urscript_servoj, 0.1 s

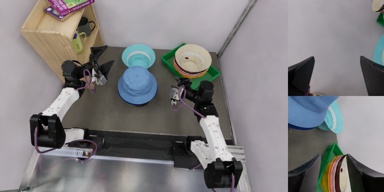R joints 5 49 38 -5 -47 -73, 298 -181 260, 59 78 -21, 52 -16 84, 48. L joints -2 71 47 43 61 64, 362 161 370, 43 -89 14, -10 -21 -97, 86. Camera -164 -47 958, 47 3 -88, 7 -100 0
servoj([0.0836, 0.8623, 0.6586, -0.0941, -0.8138, -1.2722]) # right
rq_move(113) # right
servoj([-0.0382, 1.2438, 0.8150, 0.7538, 1.0691, 1.1085]) # left
rq_move(0) # left

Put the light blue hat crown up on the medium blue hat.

servoj([0.0974, 1.0204, 0.9192, -0.4015, -0.6710, -0.9282]) # right
rq_move(120) # right
servoj([-0.0479, 1.2455, 0.8219, 0.7155, 1.0517, 1.0549]) # left
